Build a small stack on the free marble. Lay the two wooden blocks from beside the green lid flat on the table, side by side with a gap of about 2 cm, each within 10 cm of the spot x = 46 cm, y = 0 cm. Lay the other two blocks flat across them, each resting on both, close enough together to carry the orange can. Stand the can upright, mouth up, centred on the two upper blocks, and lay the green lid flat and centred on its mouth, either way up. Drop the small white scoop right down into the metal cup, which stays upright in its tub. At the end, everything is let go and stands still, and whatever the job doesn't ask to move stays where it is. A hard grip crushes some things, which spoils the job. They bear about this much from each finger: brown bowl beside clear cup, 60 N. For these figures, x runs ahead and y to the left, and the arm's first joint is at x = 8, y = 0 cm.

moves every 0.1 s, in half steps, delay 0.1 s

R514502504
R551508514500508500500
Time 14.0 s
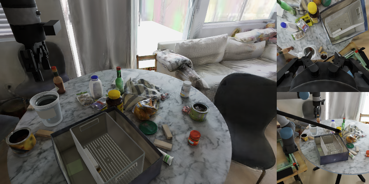C534 R420566360499600498524499403085

R606518527500514500500
R672536537500524500500
R736560542500532500500
R701554533500528500500
R737578525501532498500
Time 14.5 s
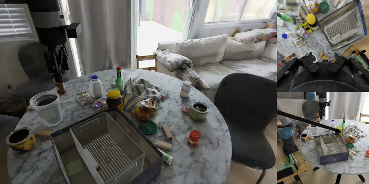C534 R438569364499600498516499401085

R763606513501536498500
R713592505501530498500
R737618492500534500500
R742638477502534501500
R691614478502526501500
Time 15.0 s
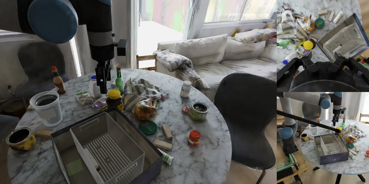C534 R473582366500600499500499400085

R690626469502528501500
R666620464500524500500
R636604468500520500500
R596578474500514500500
R557550482500510500500
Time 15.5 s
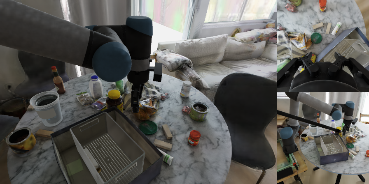C534 R500600362500600500486500401085

R530528487
R514516493
R506510496
R503506497
R502504496
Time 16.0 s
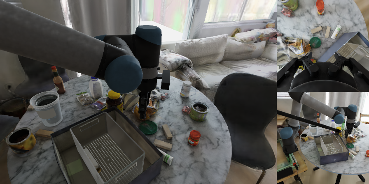C534 R506604361500600500483500401085

hold
hold
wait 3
R515516496500502500500
R558556478500510500500
R611610454500522500500
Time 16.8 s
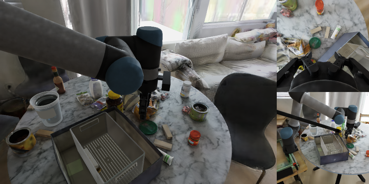C534 R507605360500600500483500402085

R653662430500532500500
R631640439501528498500
R631652430501528498500
R603630439501524498500
R574596455500516500500
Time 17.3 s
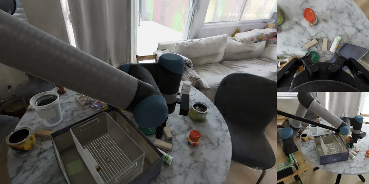C534 R523622353500600500471500404085

R546564471500512500500
R525536483500506500500
R512518492
R506508496
R503504499
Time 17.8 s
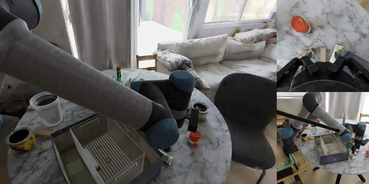C534 R532634347500600500464500407085

hold
hold
hold
hold
R500498500500500500460
R500498500500500500460
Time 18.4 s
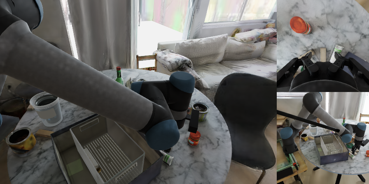C534 R532635347500600500464500407085

R500498500500500500460
hold
R500498500500500500461
R500498500500500500475
R500498500500500500489
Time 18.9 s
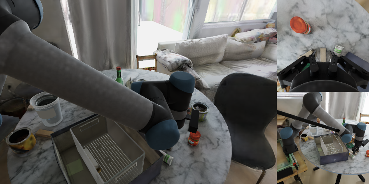C534 R532635347500600500464500407049

R500498500500500500493
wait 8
R500508500
R499516502
R499520502
R497526501
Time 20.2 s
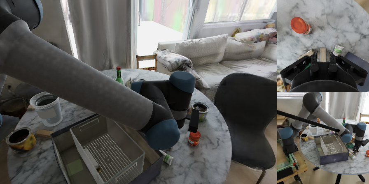C534 R533634347500600500464500407038

R496532500
R493534501
R493534501
R493528501
R493524501
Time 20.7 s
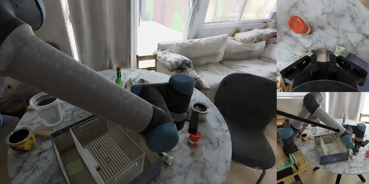C534 R533637347501600500464500407038

R493520501501500503462
R493516501501500503462
R493514501501500503462
R494514499
R494514499499500502469
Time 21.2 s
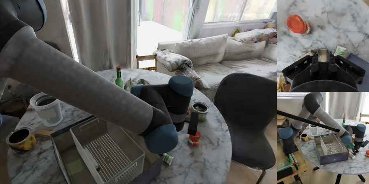C534 R533638347501600500464500407027

R494512499499500502477
R494512499499500502477
R494512499499500502477
R494512499
R494512499
R494512499
R494512499
R494500499
R494488499
R494476499
R494472499
R498474499
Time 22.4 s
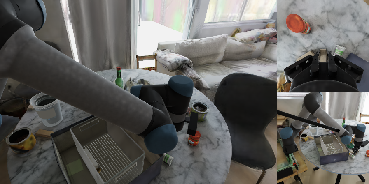C534 R532637347500600500464500407023

R500478500
R502484501
R502488501
R504490500
R504490500
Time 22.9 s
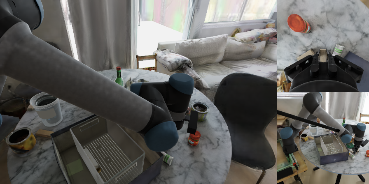C534 R531636347499600500464500407023

R504490500
R502492501
R502494501
hold
hold
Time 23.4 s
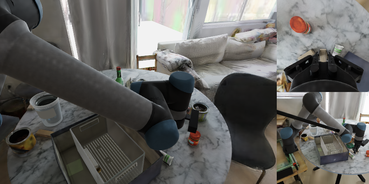C534 R532634347500600500464500407023

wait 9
R487488509
R453448531500506500490
R397392561500512500490
R330334587500518500490
R347354575500516500490
